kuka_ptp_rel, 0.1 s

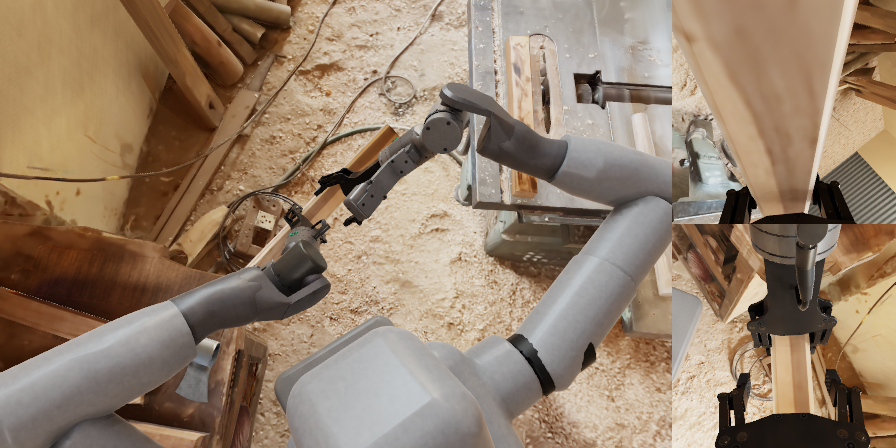R joints 99 73 -93 -114 37 7 59, 374 -116 227, 13 68 -72, 86 28 42, 71. L joints -125 15 116 -115 60 -41 -30, 393 -66 168, 49 -28 -82, 86 28 42, 45. Camera 118 29 1003, 27 -16 -95, -50 -87 0

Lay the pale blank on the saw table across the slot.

R: GRIP(72.4)
L: PTP_REL {A1 -1.21, A2 0.21, A3 -1.04, A4 -0.25, A5 -1.79, A6 -1.15, A7 -0.04}
L: GRIP(0.0)
